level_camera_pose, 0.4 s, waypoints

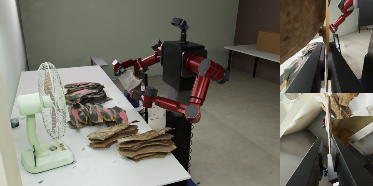R -125 552 2003, 32 2 -95, 63 74 23, 11. L -4 602 1691, -18 3 98, 95 28 16, 3. Camera 924, 0 34 94, 100 0 0
R469638751532502405563574523011 L499651673482503598595528516003

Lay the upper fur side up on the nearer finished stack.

R468639748533502405563575523010 L499651673482503598595528516000
